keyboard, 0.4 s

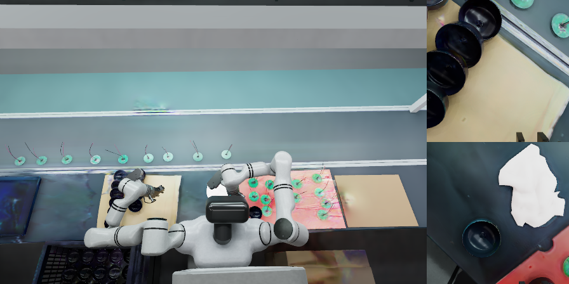R 131 1197 279, 18 98 -13, 63 -1 78, 24. L -262 1229 338, 17 96 20, 80 -25 54, 23. Camera 1338, 1 89 46, 100 -1 0

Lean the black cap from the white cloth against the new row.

R> d66 r33 w28 i4 j3 L> d99 f5 s6 k8 q3 l2
